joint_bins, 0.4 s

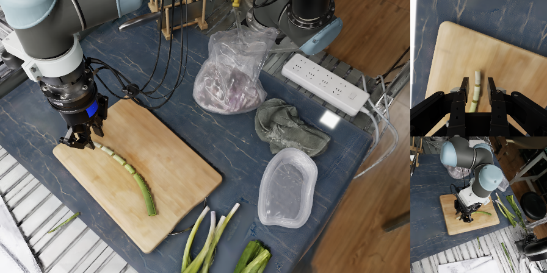R joints -18 -70 87 -107 -90 61, 622 -94 57, 1 0 -100, -98 -22 -1, 31. Camera 793 317 754, -41 -27 -87, -60 80 4

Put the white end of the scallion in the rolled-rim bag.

128 129 131 123 128 128 90
